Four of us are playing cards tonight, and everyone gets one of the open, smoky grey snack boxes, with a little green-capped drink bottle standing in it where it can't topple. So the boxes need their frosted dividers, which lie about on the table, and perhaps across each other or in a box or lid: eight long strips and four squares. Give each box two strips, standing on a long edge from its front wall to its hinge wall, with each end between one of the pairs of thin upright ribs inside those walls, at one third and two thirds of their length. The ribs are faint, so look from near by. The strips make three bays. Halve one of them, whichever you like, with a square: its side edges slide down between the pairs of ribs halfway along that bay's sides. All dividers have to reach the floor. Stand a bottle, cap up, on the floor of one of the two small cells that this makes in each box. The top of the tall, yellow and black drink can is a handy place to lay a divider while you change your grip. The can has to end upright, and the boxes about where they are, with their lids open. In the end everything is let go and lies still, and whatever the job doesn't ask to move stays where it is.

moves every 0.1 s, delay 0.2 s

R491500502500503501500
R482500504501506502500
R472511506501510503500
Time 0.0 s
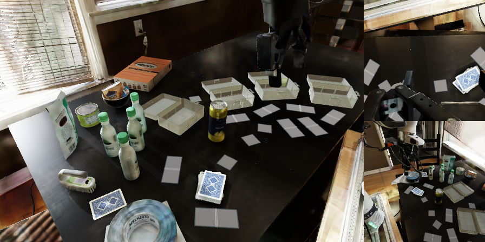C536 R549553353523597489426510433088e630449301

R464521507501512503500
R460530506501513503500
R467525505500511502500
R467527505500511502493
R465528506500512502493
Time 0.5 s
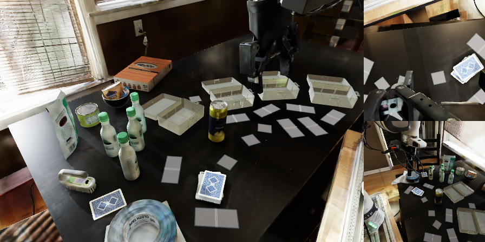C536 R541559355519598490420509441088e624448305

R461531508501513503494
R468524506500511502500
R468526507500511502500
R465527508500512503500
R461531509501513504500
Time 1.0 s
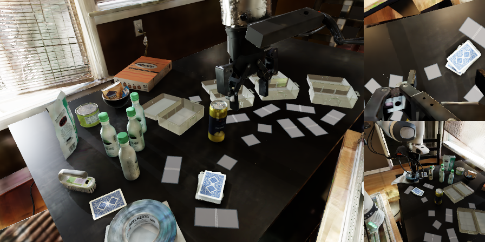C536 R532570356515598490413509451080e613445313

R468525507500511503500
R467527507500511502495
R465529508500512502495
R461533509501513503500
R468527508501511502500
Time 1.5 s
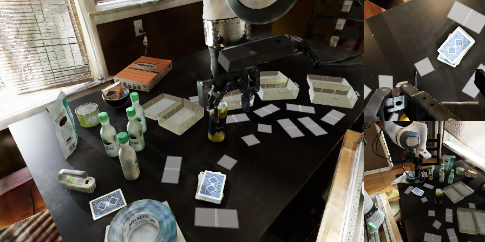C536 R522581358511599491408507462077e601445321

R468529509501511502500
R467530511502511501500
R463533513503512502500
R469527511502509501500
R468529510502510501494
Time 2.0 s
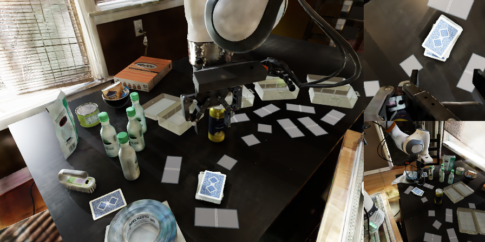C536 R512591360507599491403504475075e589448329

R466531510503510501494
R461534511504512502495
R468528508503509502500
R467531509502509501500
R466532511503510501500
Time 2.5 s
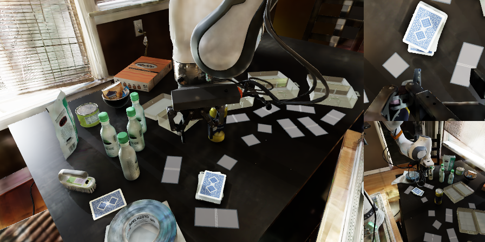C536 R502602362504600494401503487069e578454338

R464533513504511501500
R468529511503509501500
R472528510503508501495
R476525510503508501495
R479521510504507501500
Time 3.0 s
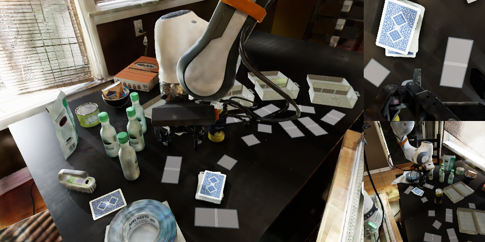C536 R493612363502600495400502498069e567461343

R481518509503506501500
R483515508503505501500
R485512508503504501500
R487511508503503501500
R488510508503503501500
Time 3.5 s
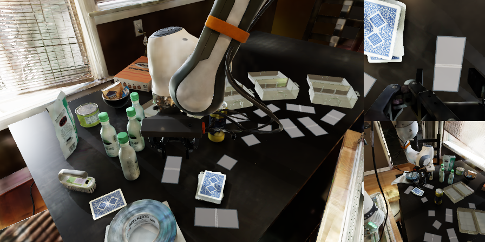C536 R488620364501600497400501506064e560467345

R488509507502503501500
R488509507502503500500
R490506507502503500500
R491504506
R493502506
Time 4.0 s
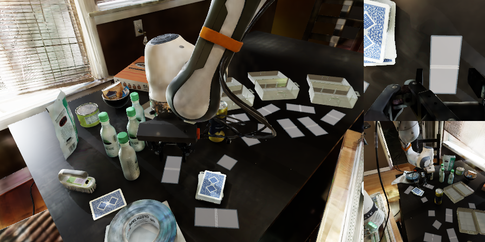C536 R486623365501600498400501509064e557469345

R494501505
R494500506
R495500505
R495500504
R497500503
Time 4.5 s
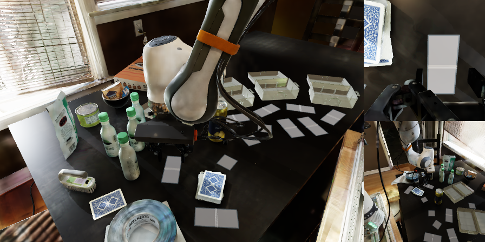C536 R485624366500600499401501510064e556470345

hold
hold
hold
hold
hold
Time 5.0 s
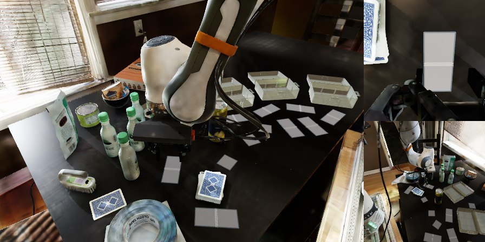C536 R484624367500600500401500510064e555471345

R502509500
R503517501
R503522502
R501520502
R499518501
R497514501
R496512501
R496511501
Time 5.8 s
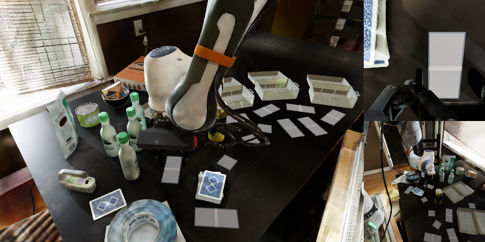C536 R485630367501600499401502511064e553475346

R497511501
R497509500
R498508500
R497507500
R498505501
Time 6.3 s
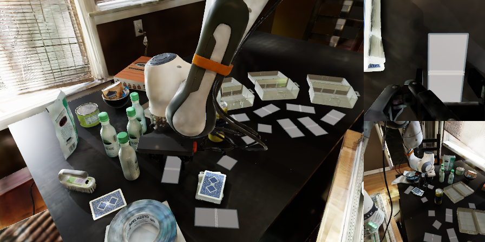C536 R485634367501600499401502510064e551477347

R498503501
R498501501
R498500501
R498500500
hold
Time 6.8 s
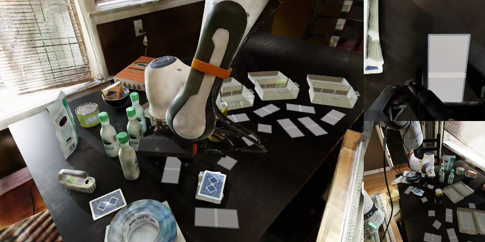C536 R485635367501600499401501510064e550478347

hold
hold
hold
hold
hold
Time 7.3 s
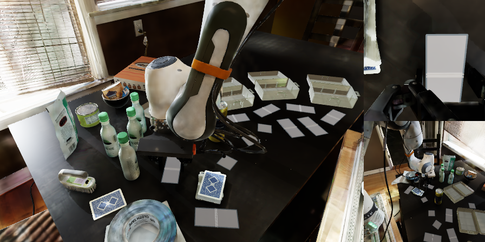C536 R484635367500600500401500510064e550479347

R500500500500499500460
R500500500500499500460
R500500500500499500460
R503501500500500500460
R503501500500500500460
R503501500500500500460
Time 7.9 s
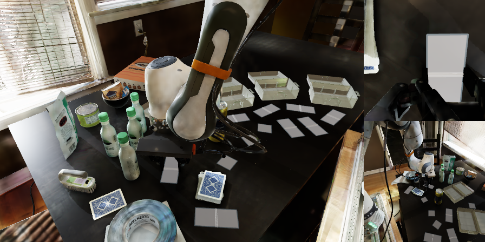C536 R484635367500600500401500510051e550478347

R503501500
R503501500
R503501500
R503501500
R503493500
R503486500
R506467502500492500490
R508448505500485500490
R513432509500478499490
R519423511499475498490
R524421511499474498490
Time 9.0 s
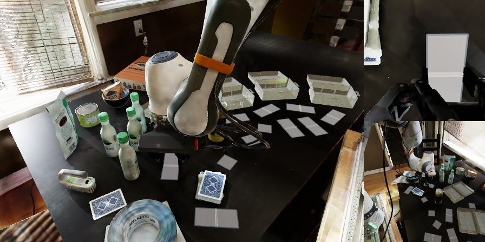C536 R484630368499600501400499503051e553475347

R526422511498473498490
R530426511499473498490
R531428512499473498490
R536435516498473498490
R541441519498473499490
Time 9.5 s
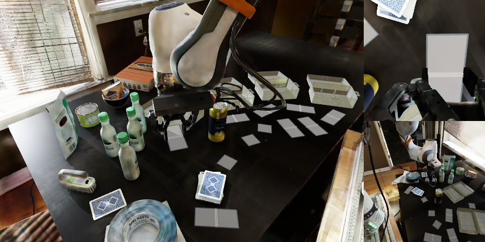C536 R489606375499600502404500472051e568461345

R544457521497475499490
R545471522497477499490
R540483517497480499490
R537489517497481499490
R534491516497482499490
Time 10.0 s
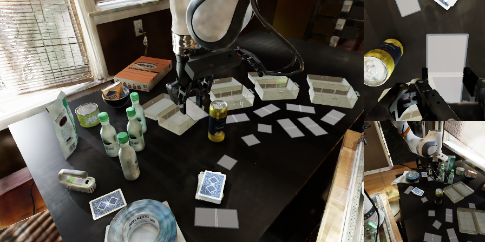C536 R502592387500600503417501444051e582453341

R530490516497484500490
R524489512497487500490
R519493509498489501490
R515496505498490501490
R512499503498491501490
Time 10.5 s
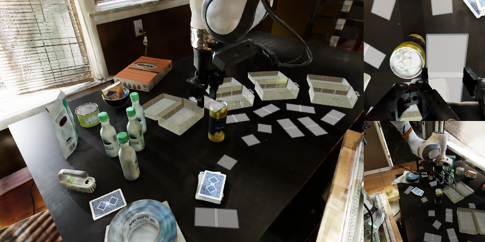C536 R513592395501600502429502429051e586451341

R509499504498492502490
R506499504499493502490
R505500505499494502490
R504500505499494503490
R503501506499494503490
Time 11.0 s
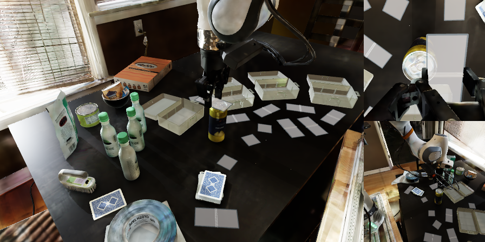C536 R517593397502600501436502423051e587451342

R502501506499495503490
R500500504499496502490
R498499503499497502490
R497498502499498502490
R497497502
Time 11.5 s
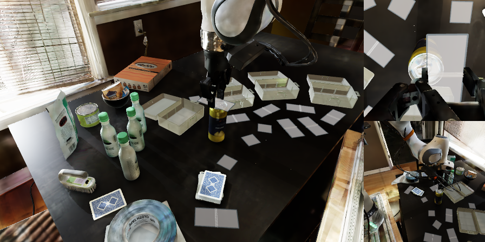C536 R520595398502600501440502420051e587451343

R497496502
R496496502
R497496502
R497497501
R497497500
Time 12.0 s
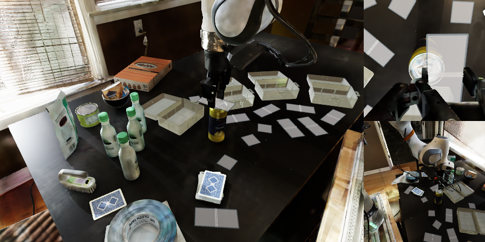C536 R520595398502600501441501419051e587452343

R497497499
R497497499
R498498499
R499498500
hold
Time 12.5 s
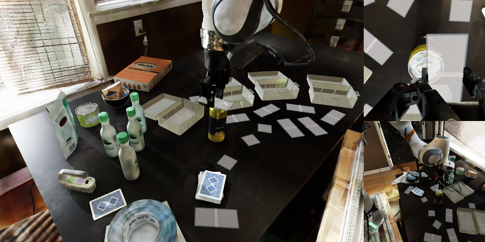C536 R519594398500600500442500419051e587452343

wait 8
R502504499
R503508500
R503511500
R503514501
R503516501
R503517502
R502517504
R501514505
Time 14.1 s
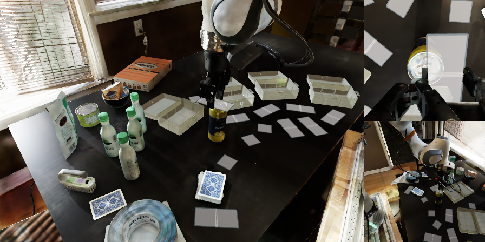C536 R519596398501600499442500419051e586452344

R500511506
R499509506
R499508506
R500507505
R501506503
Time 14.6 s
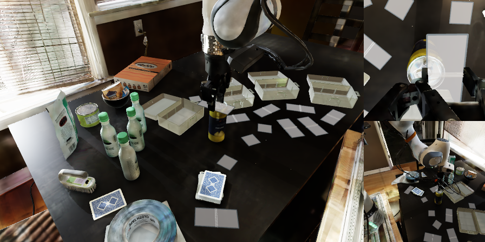C536 R520598398501600498441499419051e586453345

R501503502
hold
hold
hold
hold
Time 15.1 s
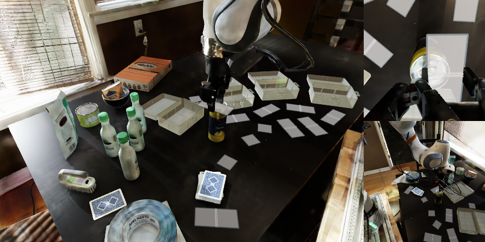C536 R520599400500600500442500419051e585453347

hold
hold
hold
hold
hold
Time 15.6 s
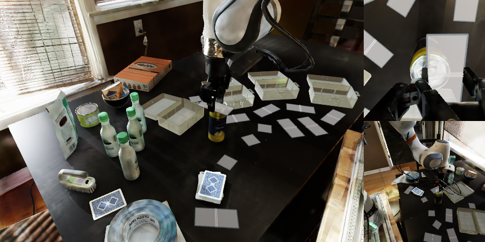C536 R520599400500600500442500419051e585453347

hold
R500500498500500500518
R500500498500500500518
R500500498500500500518
R500500499500500500512
hold
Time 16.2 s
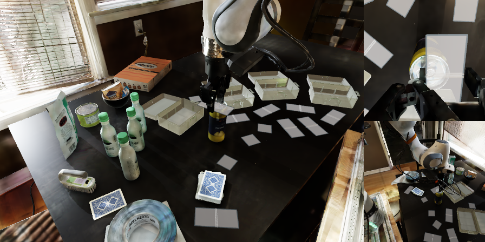C536 R520600399500600500442500419061e585453346

R500498502
R500498502
R500498502
R499498502
R499499501
R500499501
hold
R500492501
R500485501
R499477500
R499472497
R499476493505500494500
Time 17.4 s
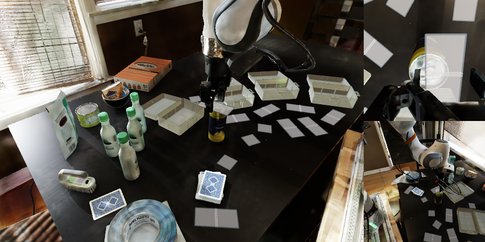C536 R519598400500600501441501419069e585453346

R499482488510500489500
R497488485516500485500
R497492484518501483500
R498494487520501482494
R498494492521502482494
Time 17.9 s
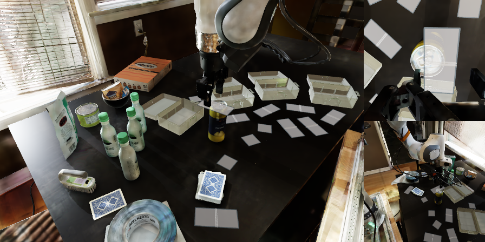C536 R517592398507599513443515419069e586451341

R497494496522502482491
R495496498522502482500
R494498498522502482492
R492501497522502482500
R491503497522502481492
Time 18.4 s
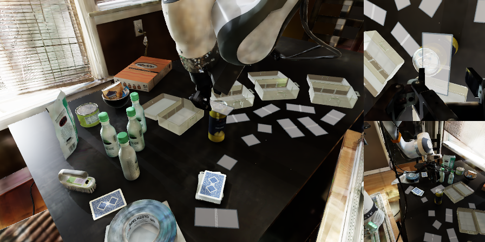C536 R517590393526588539449547428058e581452337

R491505496523502481500
R491508497523501481492
R491510497523501482500
R492512498523501482493
R493512499523502482500
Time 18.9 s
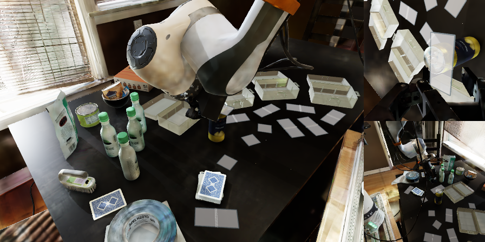C536 R516590392542566562461575446047e568458336

R494512501522502482495
R495512502522502482500
R496510503517502485500
R496510502517502486500
R496508502518502486500
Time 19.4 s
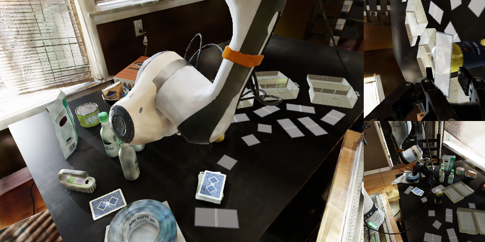C536 R515593391552539576477592469040e552471335

R497506501516502487500
R497505500511502490500
R497503499506502494500
R497500499504502496500
R498496499502502497500
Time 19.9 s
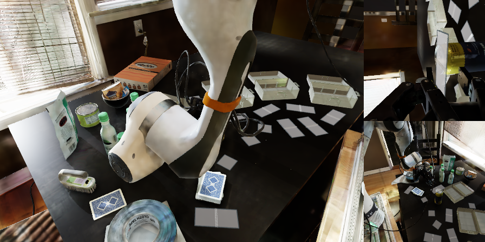C536 R515597392556519581489598485040e542483333

R499496499502502497500
R500498498501501497500
R501501497
R501502497
R501501498
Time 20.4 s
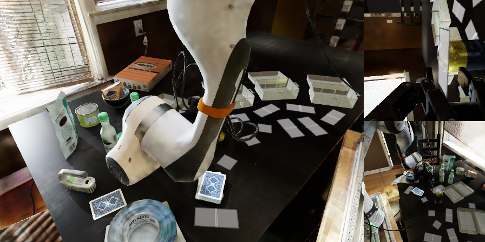C536 R514596392557515581490599488040e540486332

hold
hold
hold
hold
R502500499
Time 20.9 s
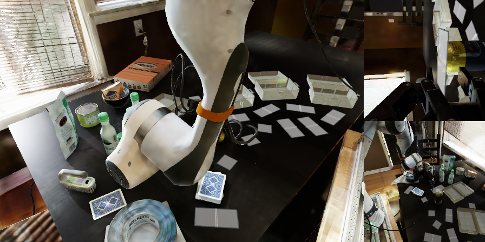C536 R514596392557514581492599488040e540487332

R502500499
R508501506
R513502513
R516503516
R517505516
R513506512
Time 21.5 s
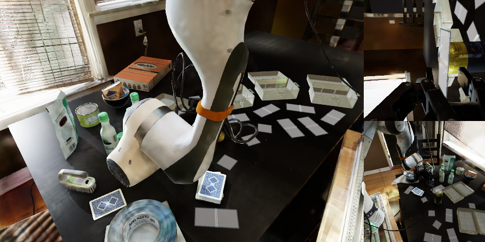C536 R515596393558513580493599489040e540487332

R509506509498498502500
R504506506498497503460
R502505504498497503460
R501505503498497503462
R502505503498497503473
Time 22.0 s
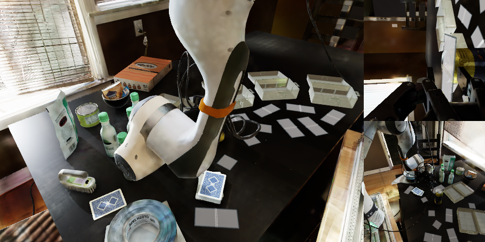C536 R518596396560512579494599490032e540487334

R502505503498497503483
R502503504498497503493
R501503503499498503495
R501503503499498502495
R500503501499499502495
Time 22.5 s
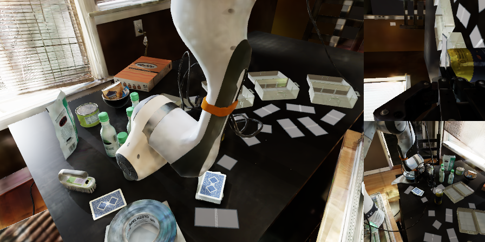C536 R519596396559513580493599488005e540486334

R500503500
R499503499
R499503498
R499503498
R499497499
